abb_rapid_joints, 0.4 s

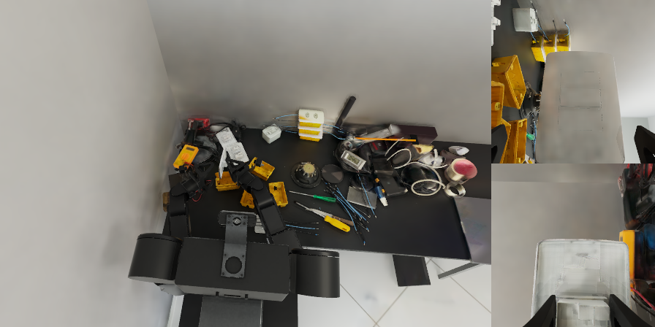R joints -15 -2 26 -91 -94 -13 23, 482 79 178, 65 76 3, 5 0 -100, 39. L joints 4 1 12 106 88 20 -57, 441 142 171, 71 -70 0, 1 1 100, 99. Camera -173 -35 1221, 53 3 -85, 7 -100 1
T_ROB_R: MoveAbsJ [-15.4,-2.1,26.0,-90.6,-93.9,-12.7,23.2], vmax, fine, tool0;
T_ROB_R: g_MoveTo 39.0;
T_ROB_L: MoveAbsJ [3.8,0.7,12.4,105.6,88.5,19.7,-57.3], vmax, fine, tool0;
T_ROB_L: g_MoveTo 99.3;

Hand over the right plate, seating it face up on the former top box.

T_ROB_R: MoveAbsJ [-15.5,-2.0,26.1,-90.6,-93.7,-12.7,23.3], vmax, fine, tool0;
T_ROB_R: g_MoveTo 26.5;
T_ROB_L: MoveAbsJ [8.2,1.7,7.9,101.3,87.0,18.7,-53.4], vmax, fine, tool0;
